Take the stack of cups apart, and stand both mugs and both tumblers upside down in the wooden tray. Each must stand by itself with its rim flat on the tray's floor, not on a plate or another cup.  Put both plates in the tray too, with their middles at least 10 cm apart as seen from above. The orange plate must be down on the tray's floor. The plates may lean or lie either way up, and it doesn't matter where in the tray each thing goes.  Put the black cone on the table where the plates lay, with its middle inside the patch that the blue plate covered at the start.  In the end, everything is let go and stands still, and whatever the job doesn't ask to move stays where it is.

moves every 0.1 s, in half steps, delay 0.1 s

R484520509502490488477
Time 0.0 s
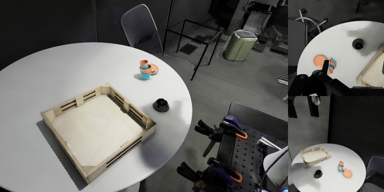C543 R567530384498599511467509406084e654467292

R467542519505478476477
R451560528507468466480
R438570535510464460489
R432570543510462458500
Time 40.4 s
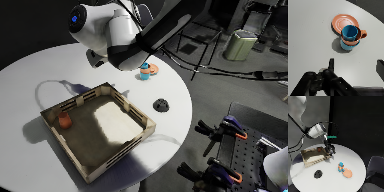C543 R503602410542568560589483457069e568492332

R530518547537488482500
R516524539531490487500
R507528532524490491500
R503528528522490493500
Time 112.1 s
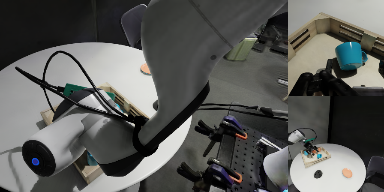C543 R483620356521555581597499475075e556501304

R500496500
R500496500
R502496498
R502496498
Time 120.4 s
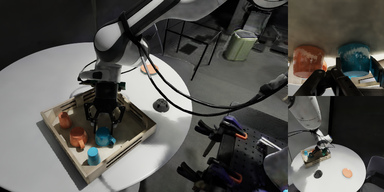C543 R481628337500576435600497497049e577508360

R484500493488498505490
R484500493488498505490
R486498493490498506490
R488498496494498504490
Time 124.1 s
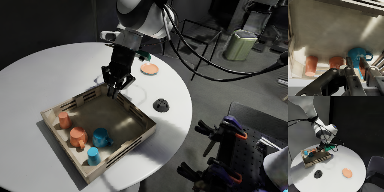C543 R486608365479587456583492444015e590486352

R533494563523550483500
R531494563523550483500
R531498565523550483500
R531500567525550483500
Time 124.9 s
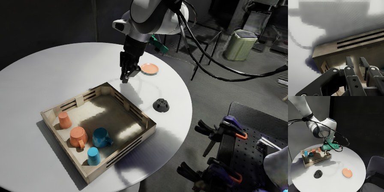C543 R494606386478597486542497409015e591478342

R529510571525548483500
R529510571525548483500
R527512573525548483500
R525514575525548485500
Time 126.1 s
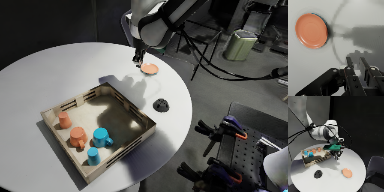C543 R509609420504597525469525408015e580483337

R516544587523546475500
R515548579523542477500
R507544564521534479500
R504546550519526481500
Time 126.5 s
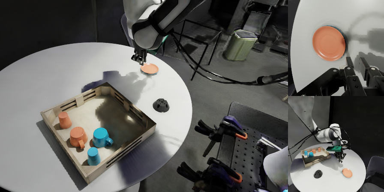C543 R513613430517594530450534420015e573490338

R502546538517520483500
R503542530515516485500
R503538526513512485500
R503534524511510484500
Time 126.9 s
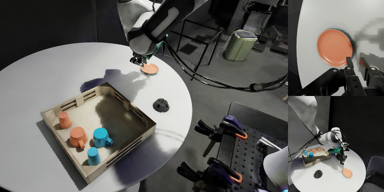C543 R515618434524592532442540429015e568496339

R503530522511508486500
R501530520511508486500
R503530518509508486500
R501528516509506486500
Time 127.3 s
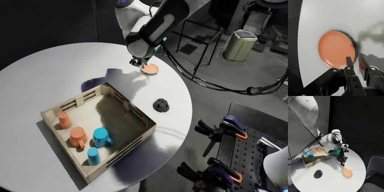C543 R515621435527591532439542433015e566499340

R499522516509504486500
R499518514506502488500
R498514510506500488500
R498512510506500490500
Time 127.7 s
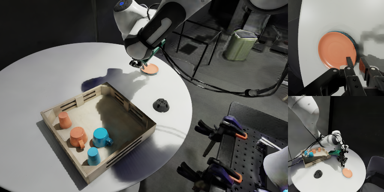C543 R516622436529590533438544435015e565501340

R500510508504500490500
R500512508504498490500
R498512508504498490500
R498510506504498492500
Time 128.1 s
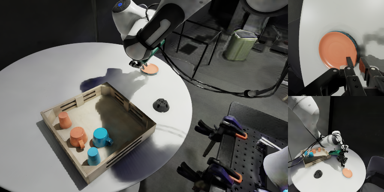C543 R516623437531589533439546435015e564503340

R498506504
hold
R502496502
R504494500
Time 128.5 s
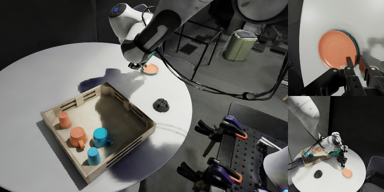C543 R515625437534587535441549435015e563505340

R504496498
R502498496
R502498496
R502498496
R502498496
R502498496
R500514496
R498526496
R498528496
R496536498
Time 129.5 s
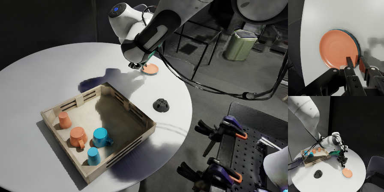C543 R515625438534587535441549436015e563505340

R496540500
R494538504
R492536506
R492530512
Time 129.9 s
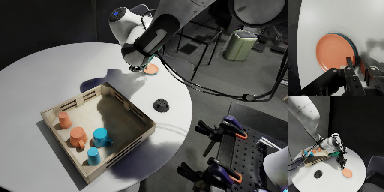C543 R516628436535587534442549435015e562507340

R493526518502500506500
R493522522502500508500
R493520524502500508500
R491518522502500508500
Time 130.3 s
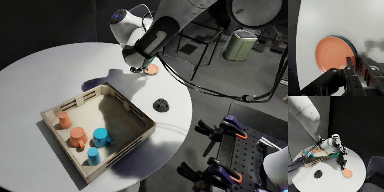C543 R518630437536587534442549435015e562508341

R487518517502498506500
R485518513502498506500
R484518511502498506500
R484518511502498506500
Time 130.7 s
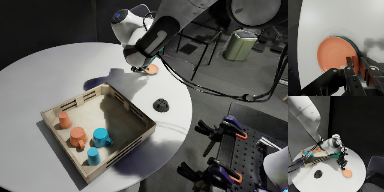C543 R519630438536587534441549436015e562508342

R484516511502498506500
R486516509
R490512508
R494506504
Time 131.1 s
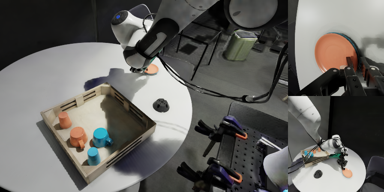C543 R517631439534587535441549436015e562509342

R496502502
hold
hold
R500498496
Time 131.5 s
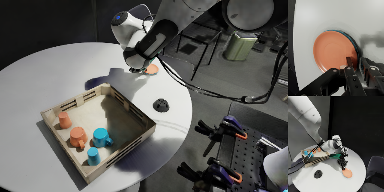C543 R516632440533587535441549436015e562510343

R502498496
R502500496
R502498496
R502498496
R502498496
R502498496
R502498496498500500484
R502498498498500500484
R504498498498500500487
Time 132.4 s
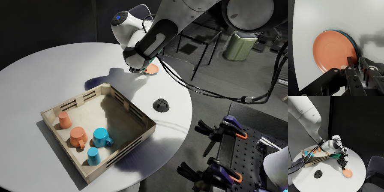C543 R516632440533588535440548436009e562510343

R504498498498500500494
R504498498498498500495
R504498498498498500495
R504498498
R502498496
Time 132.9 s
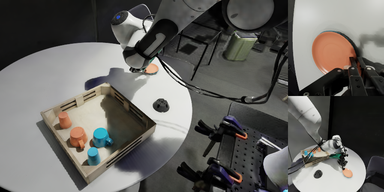C543 R516632440533588535440548436005e562510343

R502500496
R502500496
R502500496
hold
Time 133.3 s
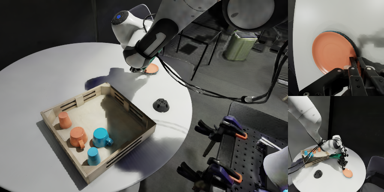C543 R516632440533588535441548435005e562510343

hold
hold
hold
hold
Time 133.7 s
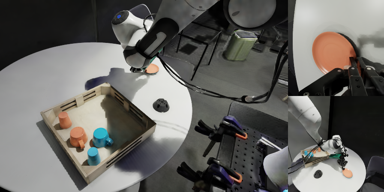C543 R517632439533588534441547435005e562509343

hold
R494476494
R489452488
R476444463
R464442440
R461446420
R475462435502504494495
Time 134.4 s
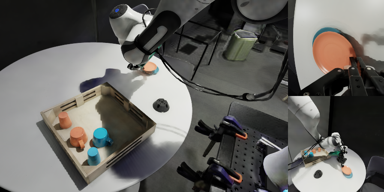C543 R512626435530589535441546434005e563505340

R477466435502506494495
R477466435504506496495
R471462429504506496495
R480468445504506496495
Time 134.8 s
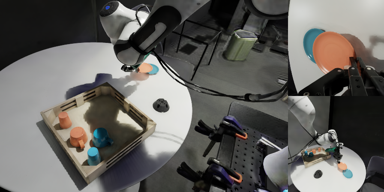C543 R506622425530589534441545433005e562501335

R478466441504506496495
R475466439504506496495
R469464431504506496495
R478470445504506494495
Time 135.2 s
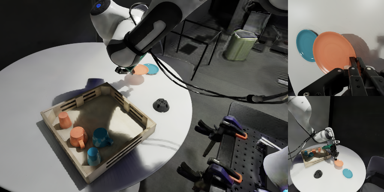C543 R500618415529589534441545433005e562499330

R476470441504506494495
R473474439506506496495
R467474431506506496495
R476476447506506496495
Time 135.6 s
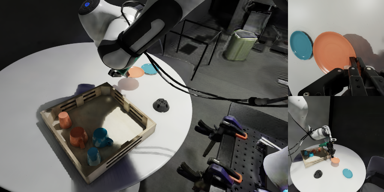C543 R494616405529590534441545433005e562497326

R472478445506506496495
R468480443506508496495
R463480434506508496495
R468482451506506496496
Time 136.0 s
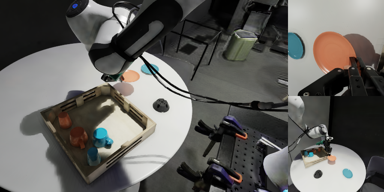C543 R489615395529590534441544432004e562496322

R464484446506506496495
R460486444506508496496
R455486436506508496496
R462488452506508496496
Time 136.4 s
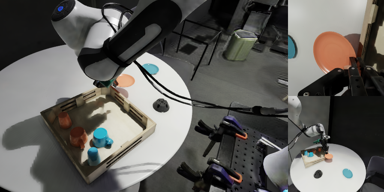C543 R484613385528590534441544432004e561496319

R458492448506506498496
R454498446508508498496
R449500438508508498496
R458502454508508496496
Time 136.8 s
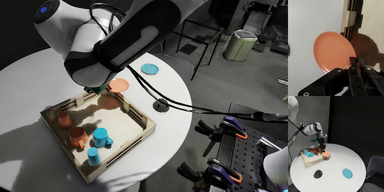C543 R479612375527590534441543432004e560497315

R456518454508506496496
R456532454508506496496
R454542452508508496496
R463556466508508496496
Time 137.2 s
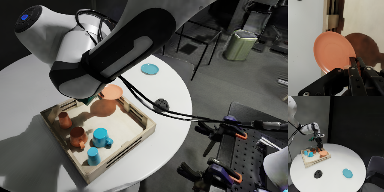C543 R473614366527590534441543432004e558499313

R473562485508508496496
R482562503508506496496
R486554511508506498496
R483546513508506500496
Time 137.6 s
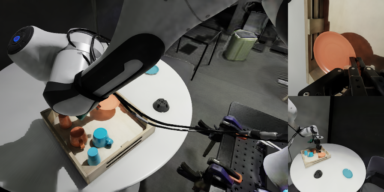C543 R471622361529590534441544432004e555505311

R480538511506506502496
R478532511506506502496
R477524513506506502496
R477522513506504502496
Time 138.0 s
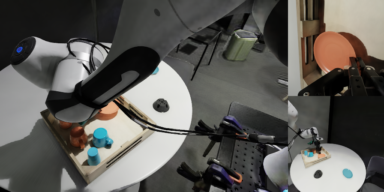C543 R472626361530589534441545433004e553508311

R479524513506504502496
R482528511506504502496
R482528511506504502496
R482524511506506502496
